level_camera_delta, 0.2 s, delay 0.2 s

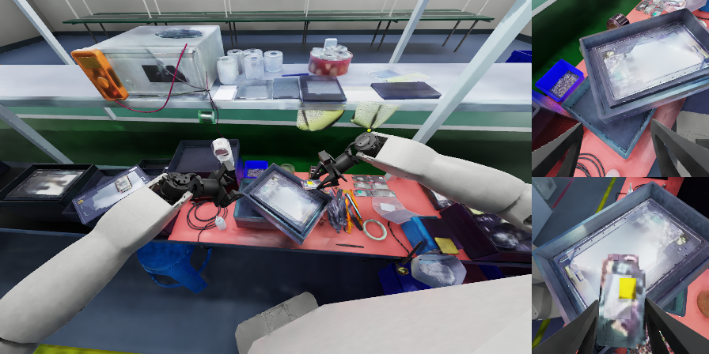R 187 520 391, -70 69 -21, -22 6 97, 45. L -116 497 349, 62 65 44, 53 7 -85, 69. Base. Head -18 50. Camera 788, -1 78 63, 100 1 0

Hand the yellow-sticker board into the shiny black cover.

R449505492499498502487 L551505497497522500505 B500500500
